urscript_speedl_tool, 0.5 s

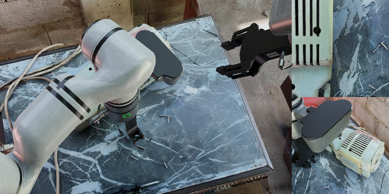R 143 638 333, -59 79 15, 24 -1 97, 45. L -39 777 239, -1 100 -1, 62 0 -78, 14. Camera 790, 0 93 38, 100 0 0

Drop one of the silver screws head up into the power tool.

speedl(in_tool([0.000, 0.000, 0.000, 0.00, 0.00, 0.00]), a=5) # right
rq_move(66) # right
speedl(in_tool([0.003, 0.000, 0.008, 0.00, 0.00, 0.00]), a=5) # left
rq_move(224) # left
